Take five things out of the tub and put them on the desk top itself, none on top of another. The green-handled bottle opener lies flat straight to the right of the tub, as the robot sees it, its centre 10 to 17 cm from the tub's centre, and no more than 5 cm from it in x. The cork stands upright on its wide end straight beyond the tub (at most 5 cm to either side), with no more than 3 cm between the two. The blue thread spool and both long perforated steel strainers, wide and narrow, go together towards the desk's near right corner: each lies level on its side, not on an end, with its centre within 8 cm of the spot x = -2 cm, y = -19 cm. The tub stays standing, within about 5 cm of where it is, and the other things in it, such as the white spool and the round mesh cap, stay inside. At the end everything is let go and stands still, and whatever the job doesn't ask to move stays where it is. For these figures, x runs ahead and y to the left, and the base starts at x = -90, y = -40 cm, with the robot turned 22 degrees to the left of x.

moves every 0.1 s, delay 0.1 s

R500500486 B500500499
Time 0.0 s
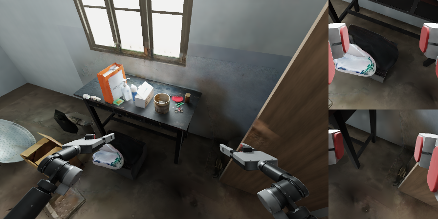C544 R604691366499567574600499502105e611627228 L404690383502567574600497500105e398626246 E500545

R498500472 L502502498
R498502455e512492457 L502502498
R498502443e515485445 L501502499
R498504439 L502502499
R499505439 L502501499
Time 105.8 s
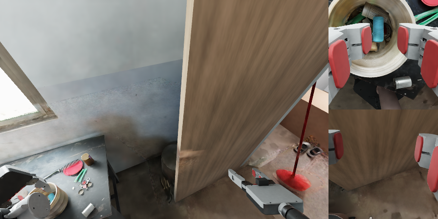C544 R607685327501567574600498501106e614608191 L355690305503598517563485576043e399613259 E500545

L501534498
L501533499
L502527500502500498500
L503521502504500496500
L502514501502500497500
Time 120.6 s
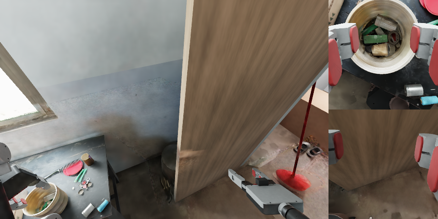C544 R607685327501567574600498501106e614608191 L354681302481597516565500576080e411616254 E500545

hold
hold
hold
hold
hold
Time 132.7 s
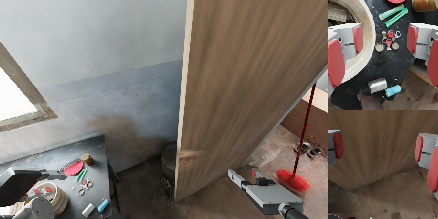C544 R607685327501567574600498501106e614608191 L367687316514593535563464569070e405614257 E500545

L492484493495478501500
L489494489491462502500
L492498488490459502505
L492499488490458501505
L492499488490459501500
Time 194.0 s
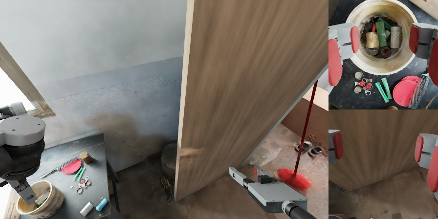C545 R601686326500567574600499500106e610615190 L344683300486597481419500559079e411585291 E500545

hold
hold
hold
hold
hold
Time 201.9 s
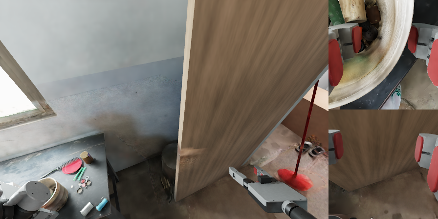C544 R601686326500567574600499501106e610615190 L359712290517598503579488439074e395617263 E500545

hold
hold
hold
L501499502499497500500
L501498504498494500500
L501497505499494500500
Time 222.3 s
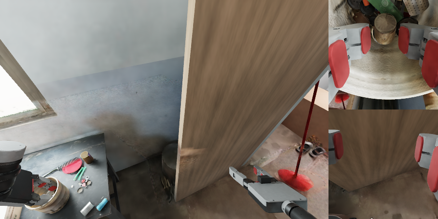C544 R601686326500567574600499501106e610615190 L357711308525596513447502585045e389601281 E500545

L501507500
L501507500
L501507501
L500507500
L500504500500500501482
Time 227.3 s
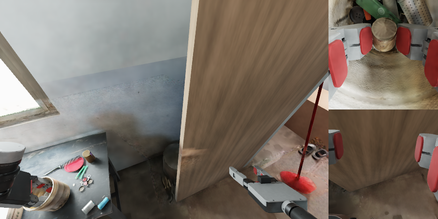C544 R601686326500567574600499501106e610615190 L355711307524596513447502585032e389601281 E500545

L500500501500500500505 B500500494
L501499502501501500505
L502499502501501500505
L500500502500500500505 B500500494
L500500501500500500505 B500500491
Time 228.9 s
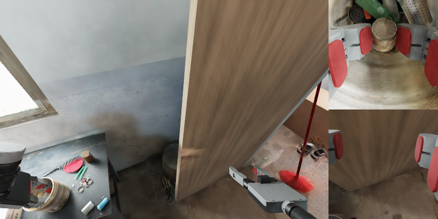C544 R601686326500567574600499501106e610615190 L355712306524596512447502585031e389601281 E500545

L501500502501501500505
L500500503500500500505
L500499503500500500505
L501499502500500500505 B500500494
L501500502500500500505 B500500494
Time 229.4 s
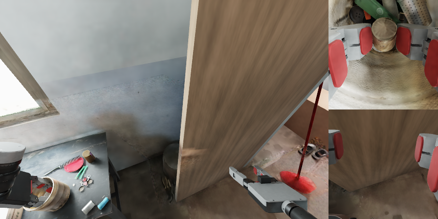C544 R601686326500567574600499500106e610615190 L355711307524596513447502585031e389601281 E500545

L500500502500500500505
L501500502500501500505
L501500502500501500505
L501500502500500500505
L500499502500500500505
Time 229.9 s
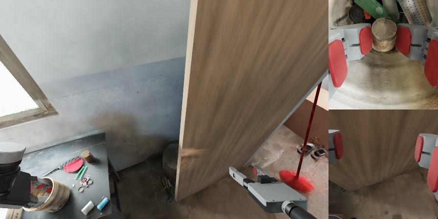C544 R601686326500567574600499501106e610615190 L355712306524596513447502585031e389601281 E500545

L500499502500500500505
L501500502500500500505 B500500493
L501500501500500500505 B500500491
L500500501500500500505 B500500493
L500500502500500500505
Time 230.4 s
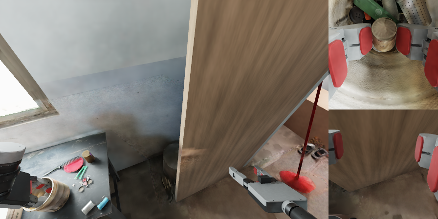C544 R601686326500567574600499500106e610615190 L355712306524596513447502585031e389601281 E500545

L501500502500501499505
L501499502500501500505
L501499502500500500505
L501500502500500500505
L501500502500500500505
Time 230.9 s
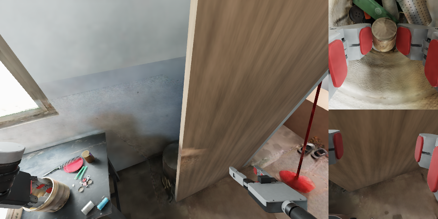C544 R601686326500567574600499501106e610615190 L355712306524596512447502585031e388601281 E500545

L501499502501500500505
L500499502500500500505
L501500502500501500505
L501500502500501500505
L500499502500500500505
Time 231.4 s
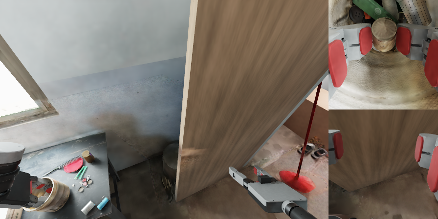C544 R601686326500567574600499501106e610615190 L355712306524596513447502585031e388601281 E500545

L501500502500500500505 B500500495
L501500501500501500505
L501500502500501500505
R501500499 L501500502500500500505
L501500502500500500505
R501500498 L501500502500501500505
R502500498 L501499502500501500505
L501499502500500500505
L501500502500500500505
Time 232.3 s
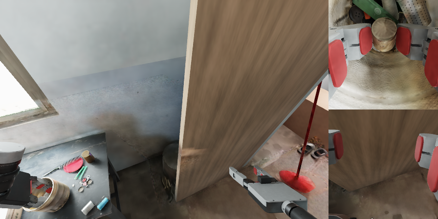C544 R601686326500567574600499500106e610615190 L355712306524596513447502585031e388601281 E500545

L501500502500501500505
L501500502500501500505
L501500502500500500505
L501500503500500500505
L501500502500501500505
L501500501500500500505
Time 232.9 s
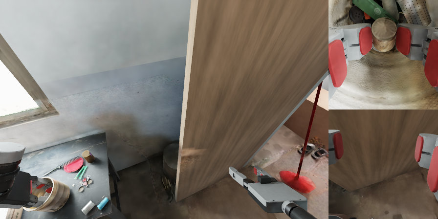C544 R601686326501567574600499500106e610615190 L355712307524596513447502585031e389601281 E500545

L501500502500500500505
L501500502500501500505
L501500502500500500505
L501500502500500500505
L501500502500501500505
L501499502500500500505
L501500502500500500505
L501500503500500500505
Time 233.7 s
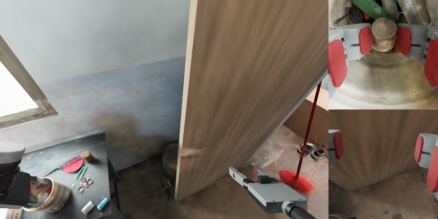C544 R601686326500567574600499500106e610615190 L355712306524596512447502585031e389601281 E500545

L501499503500500500505
L501500502500501500505
L501500502500501500505
L501500502501500500505
L501500502501500500505
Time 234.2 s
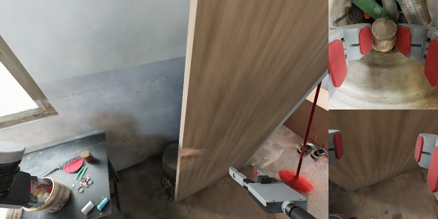C544 R601686326500567574600499500106e610615190 L355712306524596513447502585031e389601281 E500545

L501500502500500500505
L501500502500500500505
L501500502500501500505
L501500502500501500505
L500495504500500500505
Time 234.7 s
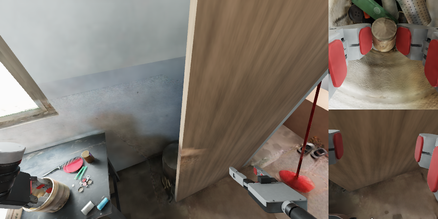C544 R601686326500567574600499500106e610615189 L355712306524596513447502585031e389601281 E500545

L499491506500500500505
L500500500500500500505 B500500500
L500500500500500500505
L501505498500501500505
L501505498500500500505
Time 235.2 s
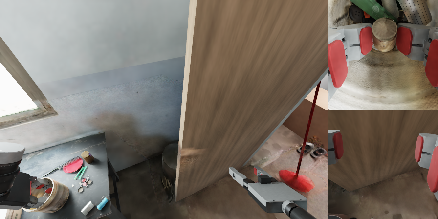C544 R601686326500567574600499500106e610615189 L355712306524596513448501585030e389601281 E500545

L501502499500500500505
L500501499499500500505
L500501499499500500506
L500500500500500500506
L500500499500500500505
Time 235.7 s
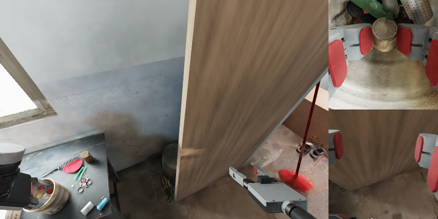C544 R601686326500567574600499500106e610615190 L355713305524596513448502585030e389602280 E500545

L501500500500500500505
L500500500500500500506
L500500500500500500505
L500500500500500500505
L500500500500500500509
L501500500500500500509
hold
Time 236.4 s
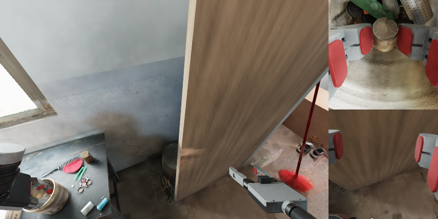C544 R601686326500567574600499500106e610615190 L355713305524596513447502585032e389602280 E500545

hold
hold
hold
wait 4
L500500500499500501507
L500500501498500501507
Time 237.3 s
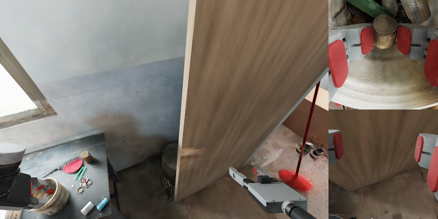C544 R601686326500567574600499500106e610615190 L355713305524596513447502585035e389602280 E500545

L500501501498501501500
L500502500498501502500
L500503500497500502505
L500504501497500502505
L500503501499500501490
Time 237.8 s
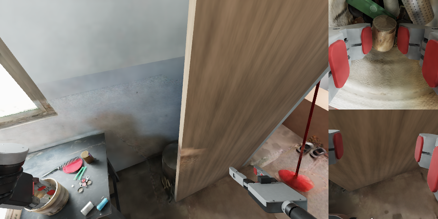C544 R601686326500567574600499500106e610615190 L355715305522597509448504585040e390602281 E500545

L501501500500500500490
L500500500499500500505
L499499500499500501506
L499499500500500501505
hold
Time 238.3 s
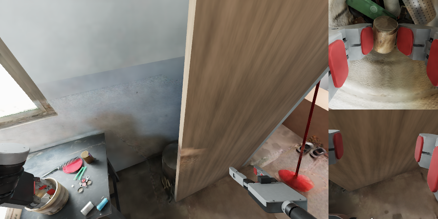C544 R601686326500567574600499500106e610615190 L355715305521597508448504585030e391602281 E500545

hold
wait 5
L499499500499500501500
L498497499498500503500
L498496498498500504500
L498496499499500503500
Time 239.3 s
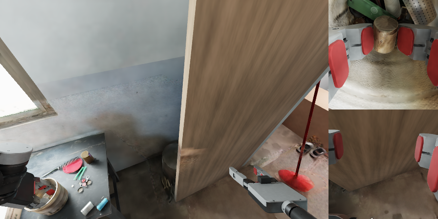C544 R601686326500567574600499500106e610615190 L355715304518598506448504585030e393602281 E500545

L499496500499500503500
L498496499498500504500
L499498500
hold
hold
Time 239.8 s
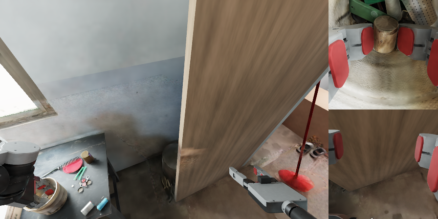C544 R601686326500567574600499500106e610615190 L354713304514599504447504585030e397601282 E500545

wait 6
L501502500501500499500
L501504501501500498500
L501505500501499497500
L501506500502499498500
L500503500501500499514
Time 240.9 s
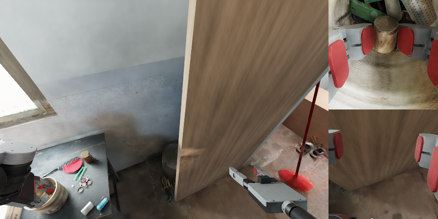C544 R601686326500567574600499500106e610615190 L354714305516599506447503585030e395602282 E500545

L500501499500500499514
hold
hold
hold
hold
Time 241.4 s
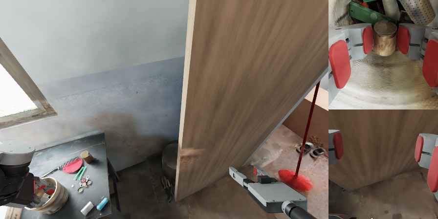C544 R601686326500567574600499500106e610615190 L353715305516598507447503585039e394602281 E500545

hold
hold
hold
hold
hold
hold
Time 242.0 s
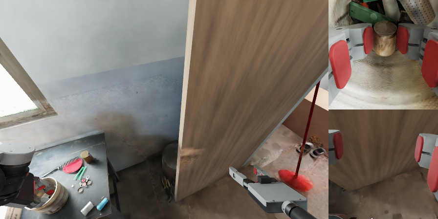C544 R601686326500567574600499500106e610615190 L353715305516598507447503585039e394602281 E500545

hold
hold
hold
L500499500500500500496
hold
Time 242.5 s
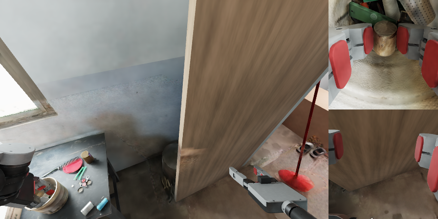C544 R601686326500567574600499500106e610615190 L353715305516598507447503585036e394602281 E500545

L500500500500500500507
hold
hold
hold
hold
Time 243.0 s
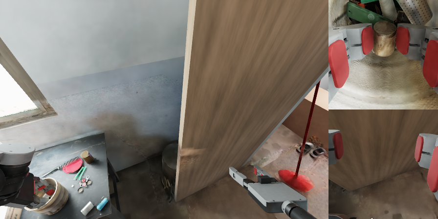C544 R601686326500567574600499500106e610615190 L353715305516598507447503585033e394602281 E500545

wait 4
L499497500500500501500
L498495500499501502500
L499495501499501502500
L499494501500500502500
L498494500500500502500
L498494500499500502500
